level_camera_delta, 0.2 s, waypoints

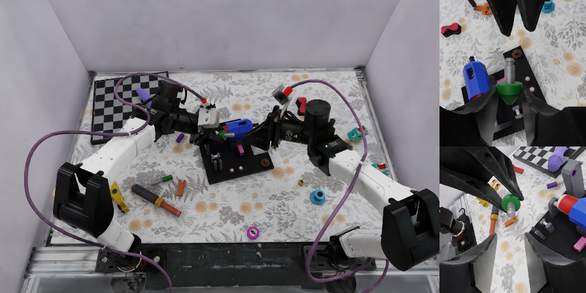R 66 719 467, -93 16 33, 37 50 78, 34. L -12 742 485, 92 38 0, -9 22 -97, 29. Camera 963, -2 86 51, 100 2 0

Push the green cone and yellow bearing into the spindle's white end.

R505501496501499499501 L500500500500500500486
